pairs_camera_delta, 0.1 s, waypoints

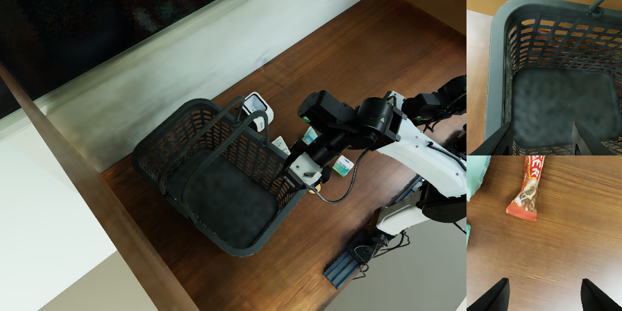R 498 -99 995, -35 14 93, 62 -70 34, 48. L 122 62 705, -59 63 51, -71 -70 5, 43. Camera 1011, -1 -45 -89

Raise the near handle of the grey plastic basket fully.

R: position x=+1 y=+1 z=+0 grip=+1 | L: position x=+13 y=+25 z=+7 rotation rx=-6.8 ry=+1.8 rz=-3.2 grip=-1
